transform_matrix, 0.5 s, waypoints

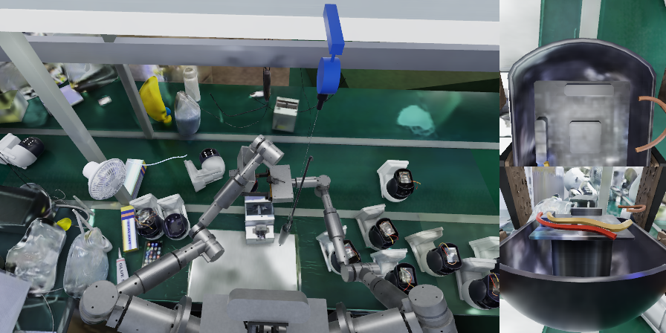R 522 46 291, -9 100 -3, 99 9 8, 73. L 516 97 308, 3 23 -97, 99 9 5, 78. Camera -103 36 1376, 55 2 -83, 4 -100 1
right matrix: -0.081 0.993 -0.086 0.522 0.027 0.088 0.996 0.046 0.996 0.078 -0.034 0.291; gripper: 0.073
left matrix: -0.102 0.994 0.031 0.516 0.968 0.092 0.234 0.097 0.229 0.054 -0.972 0.308; gripper: 0.078

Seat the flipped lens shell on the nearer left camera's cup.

right matrix: -0.079 0.993 -0.086 0.522 0.027 0.088 0.996 0.046 0.996 0.077 -0.034 0.291; gripper: 0.066
left matrix: -0.099 0.995 0.031 0.514 0.968 0.089 0.235 0.088 0.231 0.054 -0.972 0.339
